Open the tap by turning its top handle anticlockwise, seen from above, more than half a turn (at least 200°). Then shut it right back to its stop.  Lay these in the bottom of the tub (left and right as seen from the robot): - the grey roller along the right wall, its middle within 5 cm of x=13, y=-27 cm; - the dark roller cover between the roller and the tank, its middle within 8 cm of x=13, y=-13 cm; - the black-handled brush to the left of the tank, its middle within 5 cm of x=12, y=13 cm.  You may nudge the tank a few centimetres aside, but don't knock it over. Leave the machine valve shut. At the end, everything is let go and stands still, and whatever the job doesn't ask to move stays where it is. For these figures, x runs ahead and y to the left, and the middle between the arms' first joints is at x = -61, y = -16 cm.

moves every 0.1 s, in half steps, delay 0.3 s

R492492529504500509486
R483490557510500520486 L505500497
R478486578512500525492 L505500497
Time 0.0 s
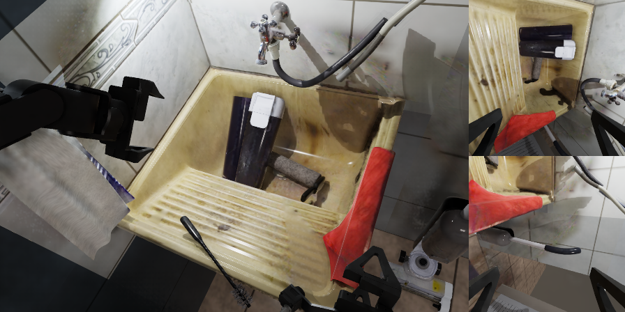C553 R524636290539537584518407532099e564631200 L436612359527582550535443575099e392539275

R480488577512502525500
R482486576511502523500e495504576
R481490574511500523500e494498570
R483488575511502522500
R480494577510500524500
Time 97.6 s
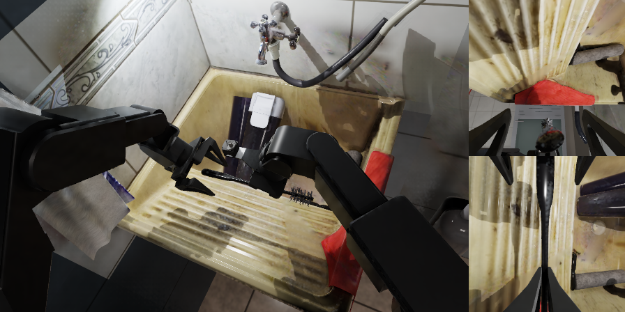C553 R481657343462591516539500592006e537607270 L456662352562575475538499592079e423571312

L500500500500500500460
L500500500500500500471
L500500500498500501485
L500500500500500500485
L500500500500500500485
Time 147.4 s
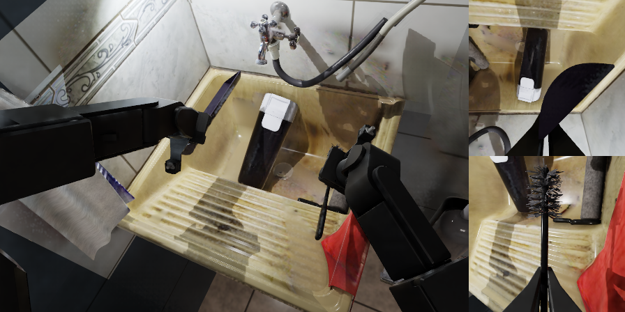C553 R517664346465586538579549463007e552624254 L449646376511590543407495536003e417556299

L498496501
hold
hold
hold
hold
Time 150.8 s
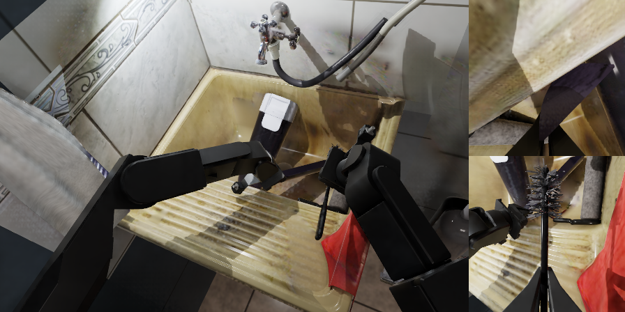C553 R517664346465586538579549463007e552624254 L484713376517598512457496590003e430619330

L500500500500500500540
L500500500500500500538
L500500500500500500518
L500500500500500500507
hold
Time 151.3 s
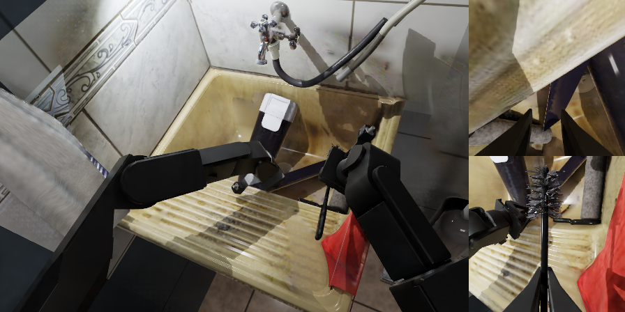C553 R517664346465586538579549463007e552624254 L484713376517598512457496590037e430619330

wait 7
L504494498e502496499
L514484493498494492500e499486498
L531464485497488484500e498466496
L540442476497484479500e497446495
L543424465497482475500e493424490
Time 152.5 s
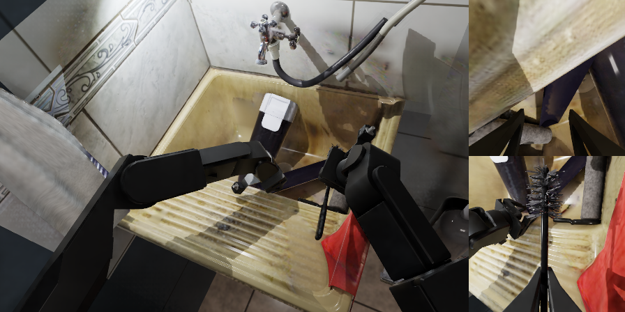C553 R517664346465586538579549463007e552624254 L485713377518598512456497590049e430618330

L538418455497478475500e491414487
L520422446495474480500e489410481
L504426440495472485500e485406478
L483430437496470491500e482404473
L461436434496468497500e478404469
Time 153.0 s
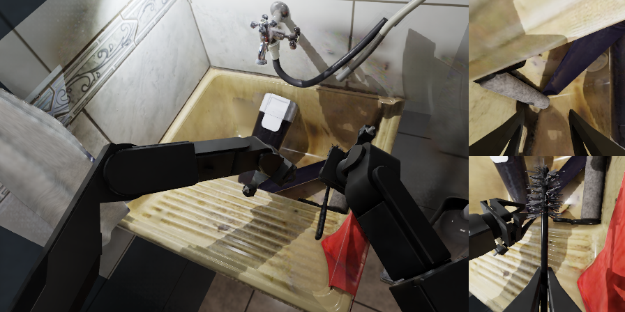C553 R517664346465586538579549463007e552624254 L495698373536592517437511577049e429605328

L441446433500468504500e475406463
L424456431501470511500e474412461
L410464430501472515500e473420460
L405468433503476519500e473428460
L406472439503480521500e475436463
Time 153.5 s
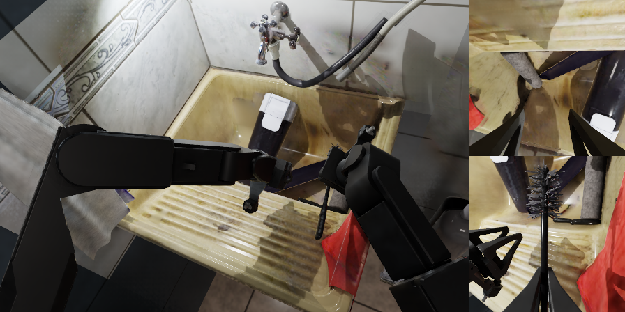C553 R517664346465586538579549463007e552624254 L490681361536588530416517552049e425584320

L414478447503484519500e477448467
L429484459501490515500e481462474
L451490473500494509500e485474483
L473494486e489486492
L483498493
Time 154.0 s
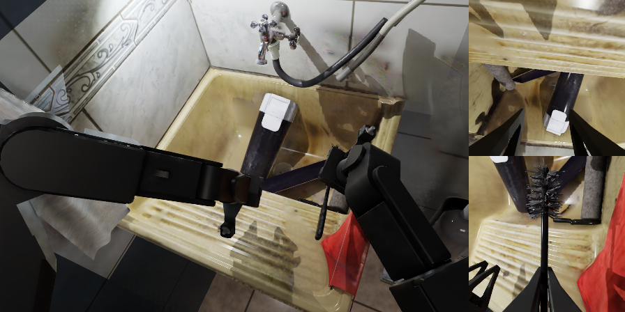C553 R517664346465586538579549463007e552624254 L471674349517591539406503533049e421569312

L487498495
L485498496
L485498496
L485498496
L488496499
L492496502
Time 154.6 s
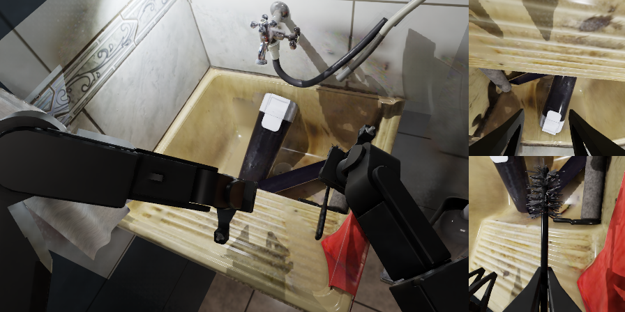C553 R517664346465586538579549463007e552624254 L468673346514591539405501532049e420567310

L495498503
hold
hold
hold
hold
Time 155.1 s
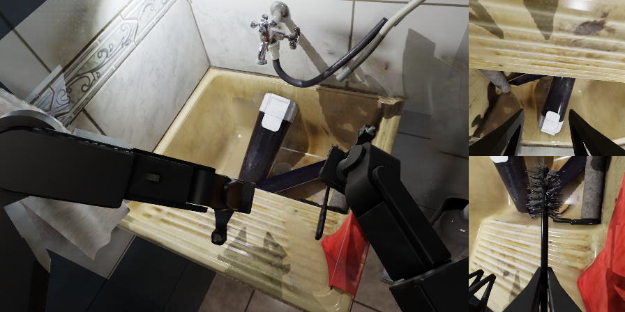C553 R517664346465586538579549463007e552624254 L467672346514591539405501532049e419566310

R489522519
R482544536
R475560545
R462560550
R460554551
R464554549
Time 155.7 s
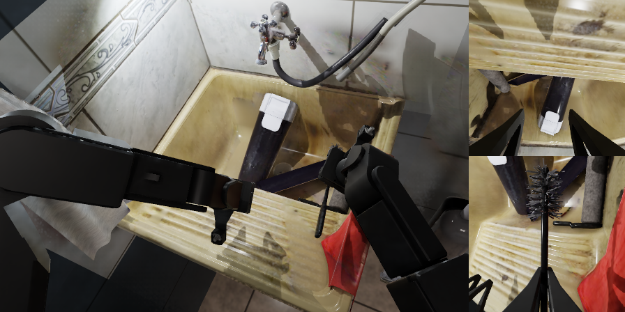C553 R516668350465585539579550463007e550626257 L467672346514591539405501531049e419566310

R458556547
R454554547
R453550545
R446544544
R442538544
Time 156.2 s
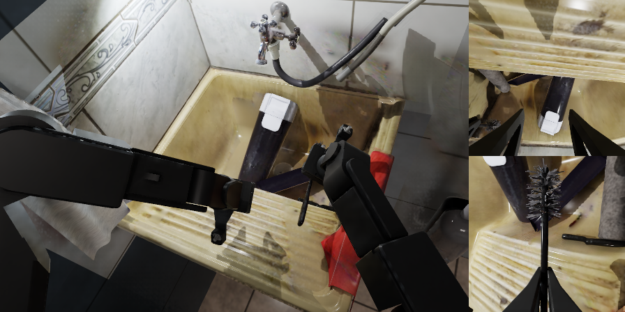C553 R508679361464585539578550463007e542632268 L467672346514591539405501531049e419566310

R438532542
R432524538
R431518536
R429512533
R425508532
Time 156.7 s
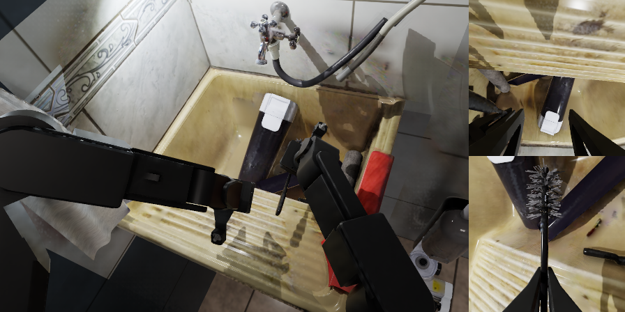C553 R495686371463585539578551463007e530635279 L467672346514591539405501531049e419566310

R427506529
R434504528
R453502518
R471464501
R484424486
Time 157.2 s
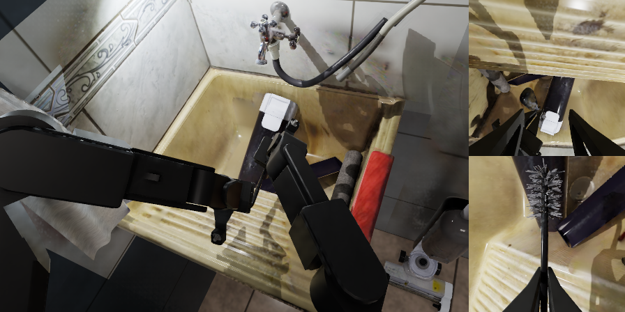C553 R479689379463585538578551463007e518636287 L467672346514591539405501531049e419566310

R479424493505494497494
R483454502507494496494
R493492499
R492504497
R492502497
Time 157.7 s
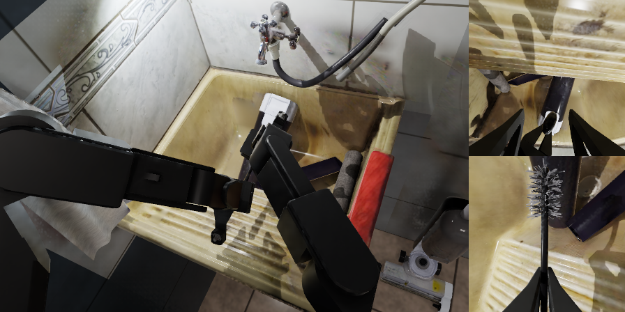C553 R475680379465586538579549462007e515631289 L467672346514591539405501531049e419566310

R492502497
R493502499
R496500500
hold
hold
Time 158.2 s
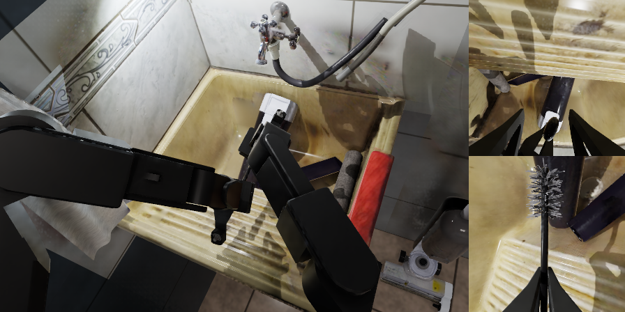C553 R474679379465586538579549463007e515630289 L467672346514591539405501531049e419566310

hold
L500500500500500500460
L500500500500500500460
L500500500500500500464
L502500499500500500484
L505500497500502500490
L505500497500502500490
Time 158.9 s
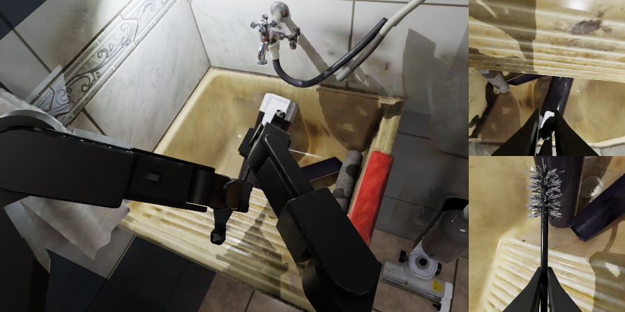C553 R474679379465586538579549463007e515630289 L466672346513591539405500531014e419566310

L505500497500500500490
L504500500
hold
hold
hold
R500500500500500500524
R500500500500500500524
R499500498500498500520
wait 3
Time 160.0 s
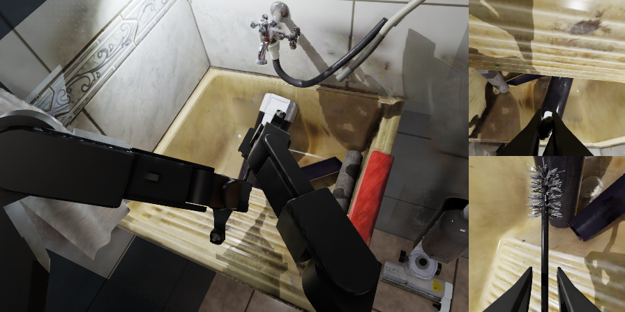C553 R474679379465586538579549463028e515630289 L466672346513591539405500531011e419566310

hold
R514464484500500500515
R531426467500500500515
R551404455513492496513
R565400450527486491506
R561422434527482491507
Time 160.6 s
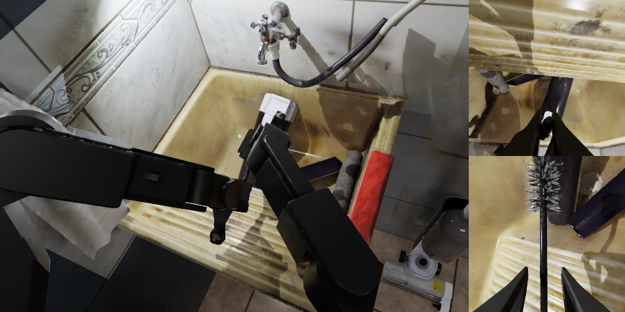C553 R474678376465586536579548462039e518630287 L466672346513591539405500531011e419566310

R557432430526482489505
R549444436522484491506
R544448445521486492500
R542456450519488493500
R546466448516488492500
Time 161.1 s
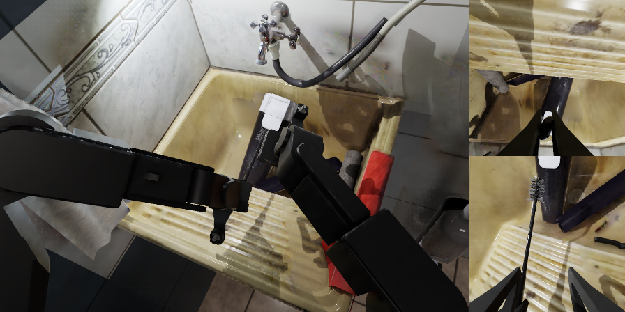C553 R490660362466582546585548478052e538624272 L466672346513591539405500531011e419566310

R551468449516490492500
R548472452515492495500
R531478467512494497500
R524486472509496496506
R520490472507494496506
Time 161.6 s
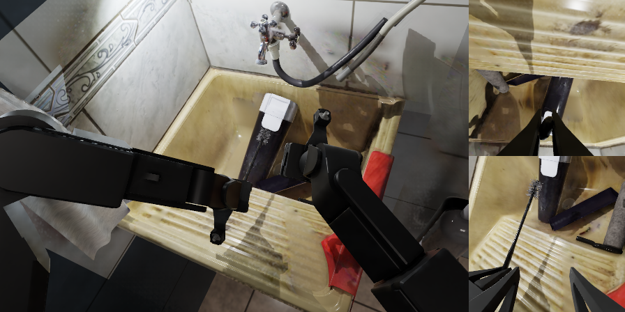C553 R501653351466577554589544493054e550622256 L466673346513591539405500531011e419566310

R526492472508496498500
R527492478506500499500
R517498480504498498500
R512500483
R513498485504498498500
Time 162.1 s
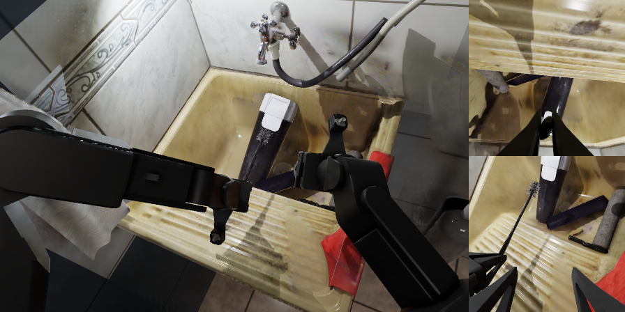C553 R507649344466574558591542500059e555622247 L466673346513591539405500531011e419566310

R515498486
R514500484504500500500
R514500487
R510502488
R504500494
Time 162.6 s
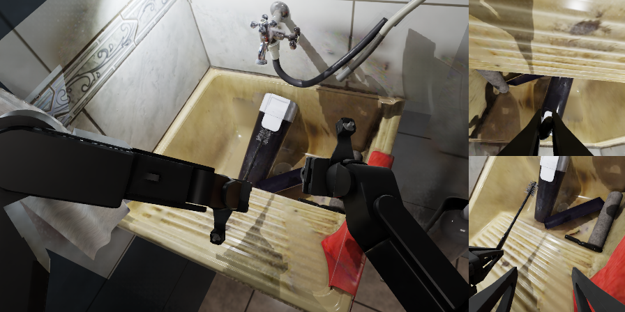C553 R510649342466573559591541502059e557622243 L466673346513591539405500531011e419566310

R501498497
R503498496
R503500496
R503498496
R503500496
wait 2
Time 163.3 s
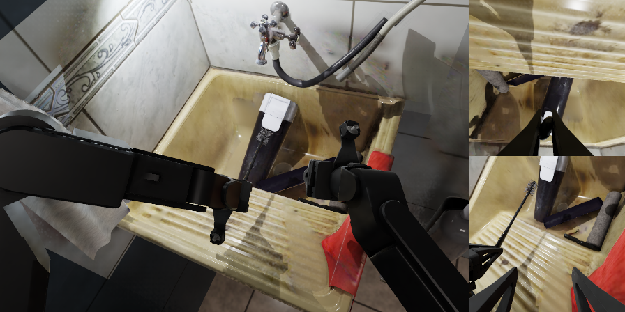C553 R511649340465573560591541503059e558623241 L466673346513591539405500531011e419566310

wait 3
L496506511497498499490e500504504
L488522544492494497490e504516513
L470540597487486497490e511534526
L444554645488480499490e516556541
L419554667489482501490e515566548
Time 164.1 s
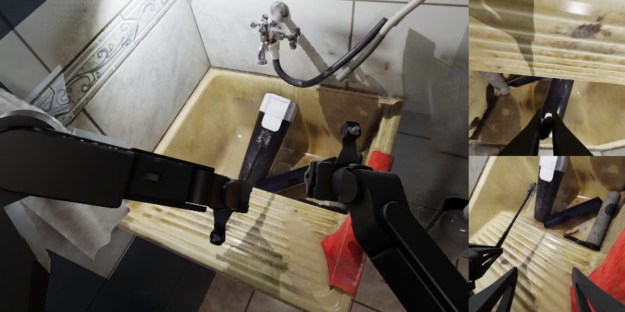C553 R511649340465572560591541503059e558623241 L466673346514592536405502531011e420568311

L403540666493490504490e509568547
L391522656498494510490e503562543
L397510626499496512490e496552538
L430504584502498508490e494536525
L464500544e494518514
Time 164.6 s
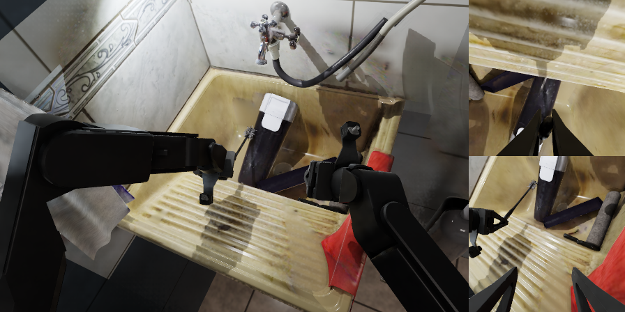C553 R511649340465572560591541503059e558623240 L452685374510597522403504525011e424579318

L485500519
L490502512
L489502510
L489502510
L489502510
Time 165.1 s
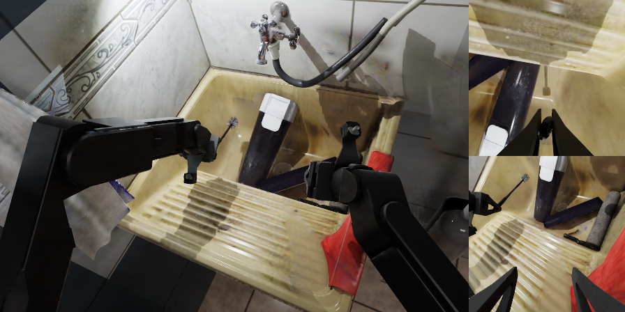C553 R511649340465572560591541503059e558623240 L442686386506597522403500525011e425585321

L489504510
L490504507
L495502503
hold
L498506505e500508504
L496524520496500500490e505532515
L493550539493498499490e511566528
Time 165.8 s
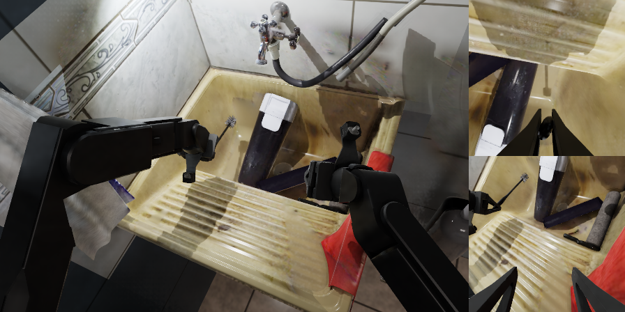C553 R511649340465572560591541503059e558623240 L441686387505597522403500524011e424587323

L487572555492496502490e515598535
L486582558492500502490e515616535
L493580559494504501490e514624529
L494574552495506504490e510622520
L501564542497508504490e505610511
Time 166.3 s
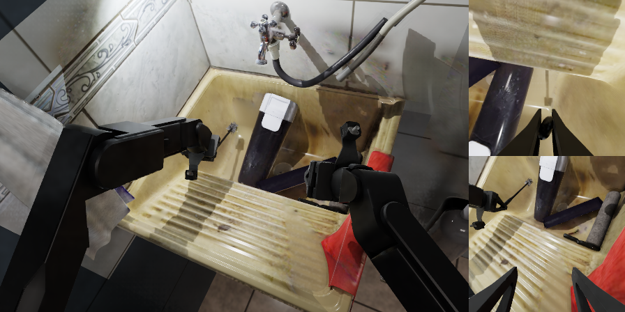C553 R511649340465572560591541503059e558623240 L439698393505599515403501525011e426599327

L505548529498508501490e503586505
L506524522502506499490e503552501
L506502513e502518499
L504496505
L507496501
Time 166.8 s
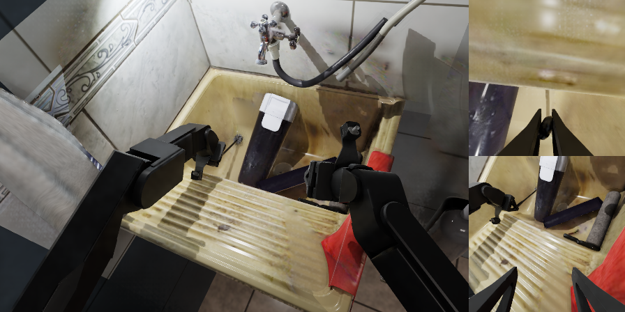C553 R511649340465572560591541503059e558623240 L438715401502600508405499531011e428625331

L506498499
L507498501
L506498499
L506498499
L504498500
L504498500
L503498501
L504498500
L504498500
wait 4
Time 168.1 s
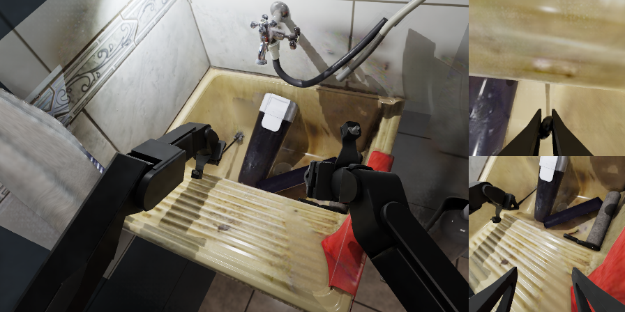C553 R511649340465572560591541503059e558623240 L438716402502600509405499532011e428627331

L500500500500500500530
L500500500500500500530
L500500500500500500525
L500500500500500500506
hold
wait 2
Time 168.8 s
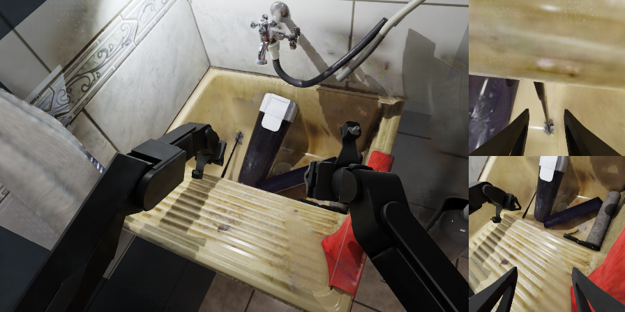C553 R511649340465572560591541503059e558623240 L438716402503600509405500532038e428627331

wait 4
L500492500e502490499
L505470497504504500500e504460498
L515444490509506500500e507422492
L526412476511508499500e507382483
L532402460511514499500e506368475
L538412437506518499500e505372464
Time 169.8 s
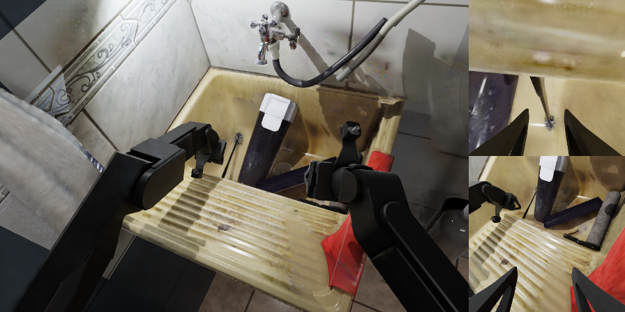C553 R511649340465572560591541503059e558623240 L438713403502599512406498533039e428623331

L539428425504520500500e507386459
L531446427503518501500e503410461
L517470443499512503500e504442471
L507494463496506502500e504476485
L502508477
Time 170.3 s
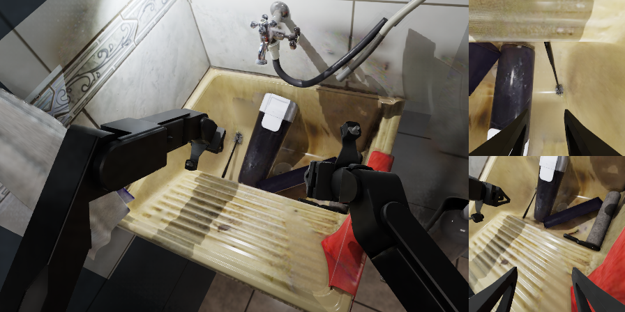C553 R511649340465572560591541503059e558623240 L445689397507597525410495544039e427597326

L502510481
L504506485
L505506487
L505506487
L504504489
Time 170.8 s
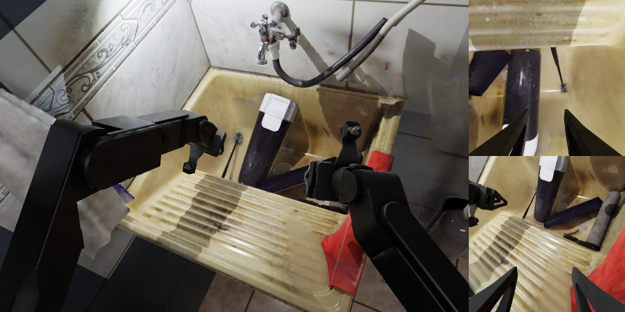C553 R511649340465572560591541503059e558623240 L446686393507597525412494546039e427590323

L501502493
hold
hold
hold
hold
hold
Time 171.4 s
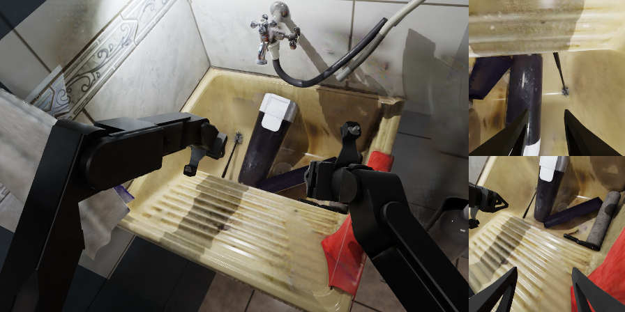C553 R511649340465572560591541503059e558623240 L446687391507597524412494547039e428590322

hold
hold
hold
hold
hold
hold
